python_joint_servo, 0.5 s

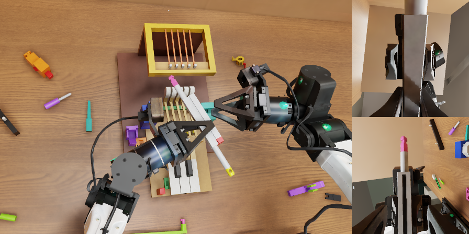R joints 10 87 61 -10 -73 61, 325 -32 284, 8 98 -17, -10 -16 -98, 44. L joints -24 76 25 58 39 -103, 285 2 283, 43 -89 12, 8 17 98, 18. Camera 140 206 860, 27 -23 -93, -6 -97 23
right.servo_j([0.168, 1.519, 1.072, -0.172, -1.269, 1.068])
right.gripper.move(0.044)
left.servo_j([-0.420, 1.320, 0.444, 1.021, 0.687, -1.805])
left.gripper.move(0.018)

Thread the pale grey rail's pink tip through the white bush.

right.gripper.move(0.045)
left.servo_j([-0.423, 1.317, 0.452, 1.010, 0.692, -1.811])
left.gripper.move(0.000)
